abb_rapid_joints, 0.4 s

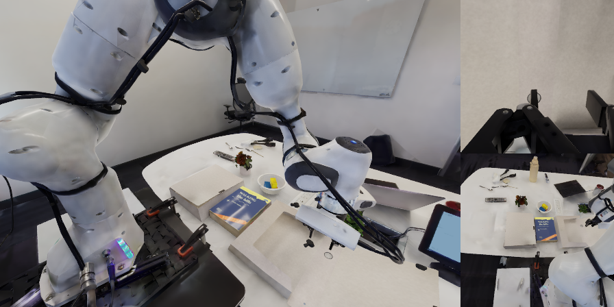R joints -35 40 -5 -116 21 158 -60, 458 -377 141, 8 3 -100, -2 100 3, 56. Camera -16 -464 644, 63 64 -44, 70 -71 -2
MoveAbsJ [-34.9,40.0,-4.6,-116.0,20.7,157.8,-60.0], vmax, fine, tool0;
g_MoveTo 56.1;

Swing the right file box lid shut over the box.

MoveAbsJ [-43.6,46.9,-3.1,-103.3,20.5,154.4,-66.1], vmax, fine, tool0;
g_MoveTo 66.4;
